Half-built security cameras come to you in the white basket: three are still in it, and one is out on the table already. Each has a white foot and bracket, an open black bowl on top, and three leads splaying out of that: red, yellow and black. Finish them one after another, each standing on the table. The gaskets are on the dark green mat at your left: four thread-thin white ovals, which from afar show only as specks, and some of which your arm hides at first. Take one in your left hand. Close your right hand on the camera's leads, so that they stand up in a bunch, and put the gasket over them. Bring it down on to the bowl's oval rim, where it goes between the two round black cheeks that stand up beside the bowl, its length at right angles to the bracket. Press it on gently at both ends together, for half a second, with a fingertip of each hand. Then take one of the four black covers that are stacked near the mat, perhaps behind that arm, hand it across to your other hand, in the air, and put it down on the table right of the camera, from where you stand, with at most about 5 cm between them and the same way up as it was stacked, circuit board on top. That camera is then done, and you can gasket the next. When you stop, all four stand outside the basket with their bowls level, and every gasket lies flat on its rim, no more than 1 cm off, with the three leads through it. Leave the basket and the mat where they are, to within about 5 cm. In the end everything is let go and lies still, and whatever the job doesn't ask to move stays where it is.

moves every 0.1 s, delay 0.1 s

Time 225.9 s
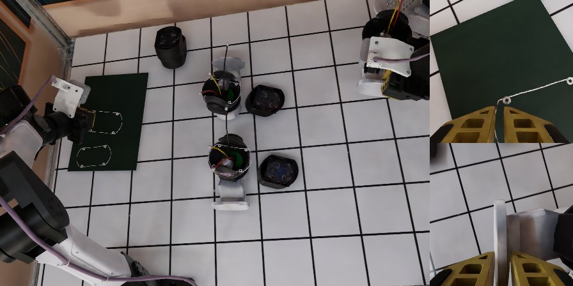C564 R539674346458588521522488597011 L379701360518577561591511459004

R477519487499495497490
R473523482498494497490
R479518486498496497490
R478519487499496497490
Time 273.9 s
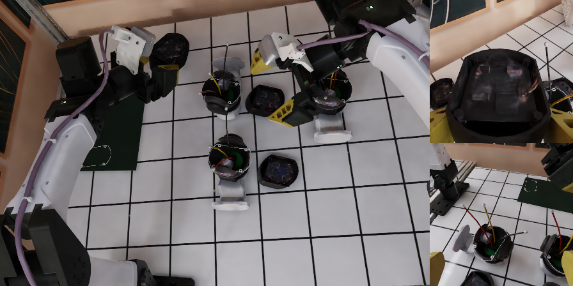C564 R486653336413542475473500596092 L439665366556549567577499436061

L532480448501524500490
L533481448501524499490
L536481446501525499490
L536481445502525499490
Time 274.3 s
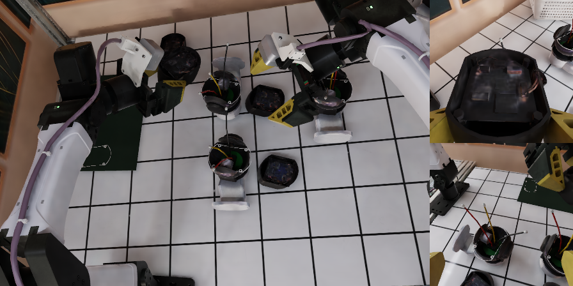C564 R486653336413542475473500596092 L445662356566551555565499424061

L535481446502524499490
L532482448501522498490
L528482453501520498490
L523484458501518497490
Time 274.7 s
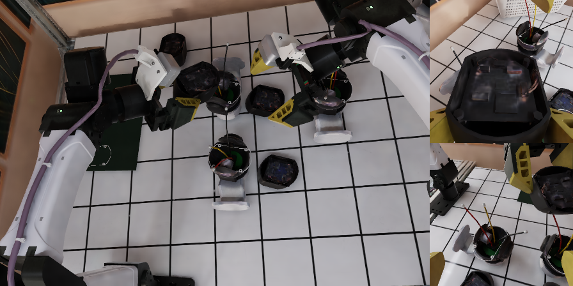C564 R486653336413542475473500596092 L454659345575552542549500413061

L519485462501516497490
L516486466501513497490
L514486469501512497490
L513485471501511497490
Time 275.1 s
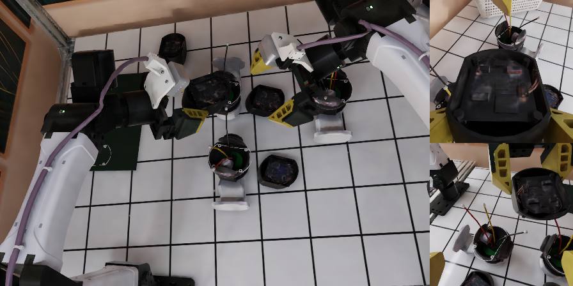C564 R486653336413542475473500596092 L459658339578553534540499408061

L512485473502510497490
L512486474502510496490
L512486473501509496490
L512486474501509496490
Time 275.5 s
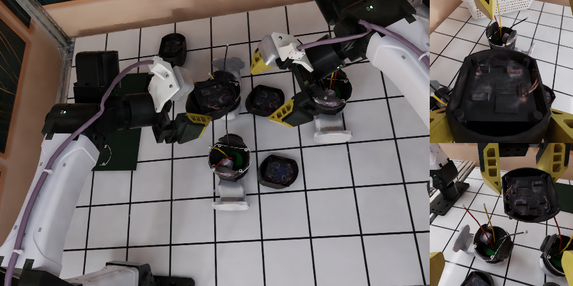C564 R486653336413542475473500596092 L461657336579553530536500407061

L510487475501509496490
L508487478501508496490
L506487480501506496490
L506487482501506496490
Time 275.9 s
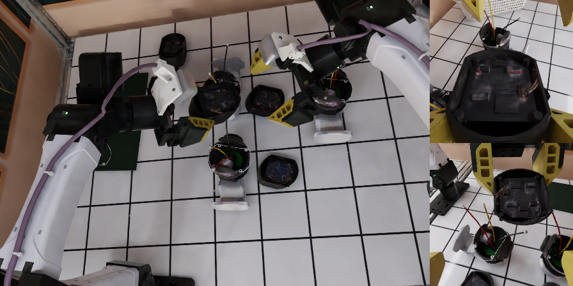C564 R486653336413542475473500596092 L462657334580553528533499406061

L506487482501506496490
L506487482501506496490
L505488484501505496490
L503492489501503497490
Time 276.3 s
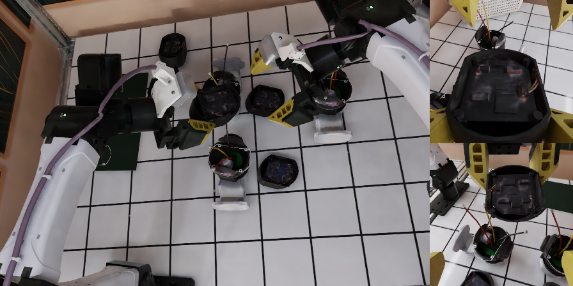C564 R486653336413542475473500596092 L463655332582552526531499405061

L502497495
L501502499
L500503500
L499504501
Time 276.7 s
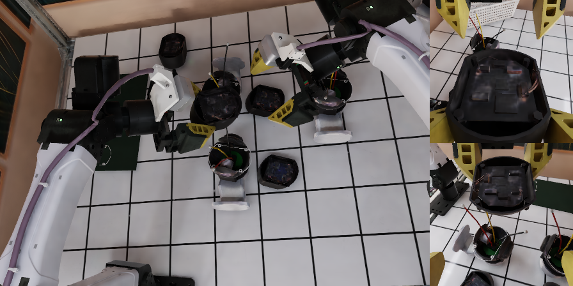C564 R486653336413542475473500596092 L464653330584549525528500404061

L499504501
L499504501
L499504501
L499504501
L499503501
L499503501
L500503501
R488499497 L500503501
R477498494 L499503501
R469498491 L500503501
R467495491 L500503501
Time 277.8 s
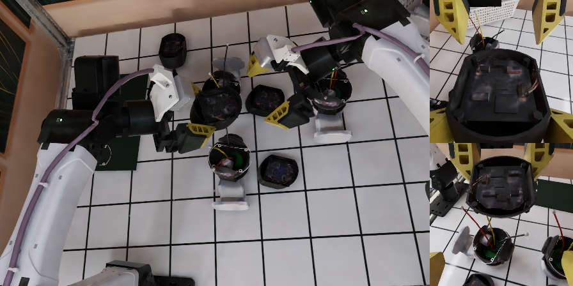C564 R483654335413543474472501596092 L464653330584549524528500404061

R472491494 L500502501
R479488498502502501500 L500501501
R487489501502502501500 L500501502
R489489500502502501500
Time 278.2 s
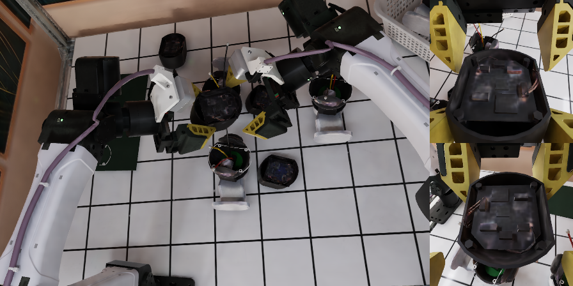C564 R475655332414543473471503596092 L464653329584549524528499404061

R489490500503502501500
R488490499503501501500
R487490498503501502500
R488490498503501502500
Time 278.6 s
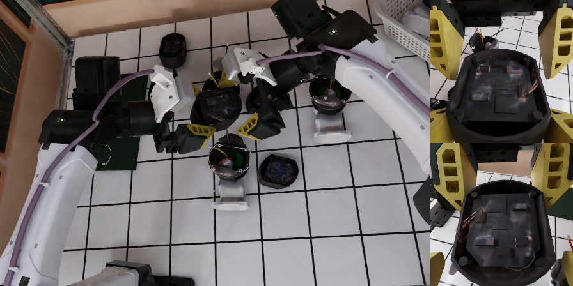C564 R472655331414543474472503596092 L464653329584549524528499404061

R488491499503501502500
R491491499503501501500
R493491500503501501500
R496491500
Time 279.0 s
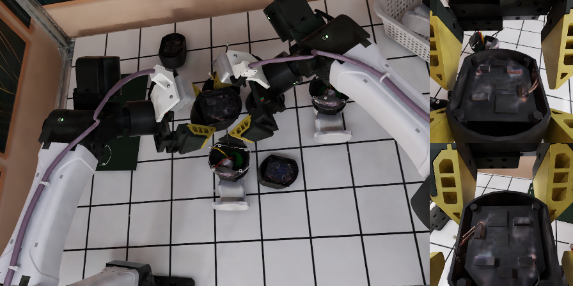C564 R469655331414543474472503596092 L464654330583550524528499404061

R497491501503501501500
R497491501503500502500
R497490501503500502500
R497490500503500502500
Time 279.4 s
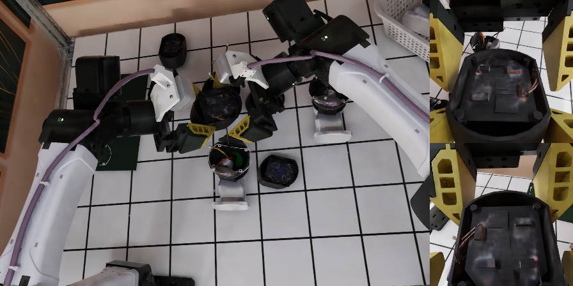C564 R469655331414543474472503596092 L464654330583550525528500404061

R497491500
R498491500
R500492501
R500493501
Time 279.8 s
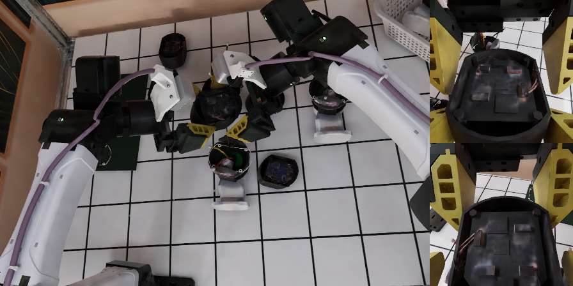C564 R468654331413543475472501596092 L464654330583550525528500404061

R501496500
hold
hold
R500503500
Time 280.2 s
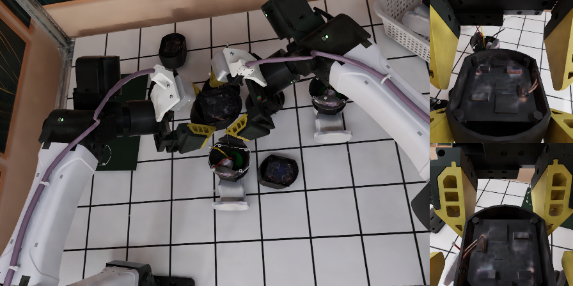C564 R468652331413542475472499596092 L464654330583550525528500404061

R500503500
R500503501
R500503500
R501503500
R500503500
R500503500
R500503500499500499460
R500503500499500499460
R500503500499500499468
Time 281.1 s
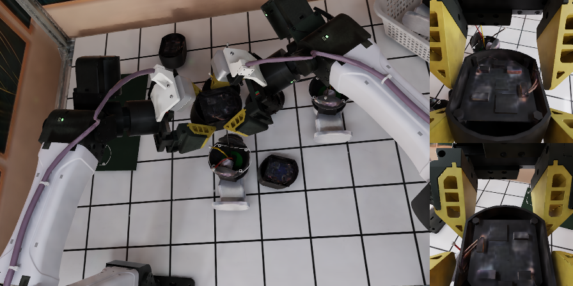C564 R468652331413542476472499596068 L464654330583550524528500404061

R500503499498500499482
R501503499498500499483
R500503499499500499483
R500503499
R501502500
R501503500
R500502500
L499500500500500501525
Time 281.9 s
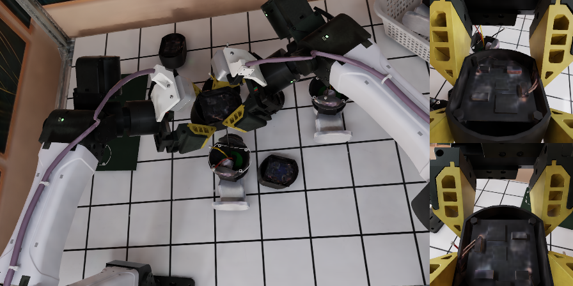C564 R468652331413543476473499596061 L464654330583549524528500404061

L499500500500500501525
L499500500500500500520
hold
hold
